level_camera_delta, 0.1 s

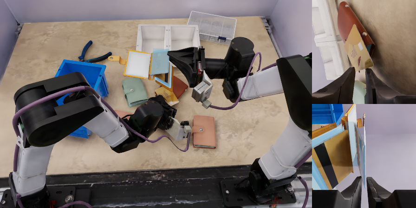R 45 501 471, -100 1 7, 0 -100 1, 7. L 16 674 430, 50 43 75, -16 90 -40, 15. Camera 702, 0 85 53, 100 0 0

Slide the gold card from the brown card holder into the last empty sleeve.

R500500500500500500496 L500506500499501501499
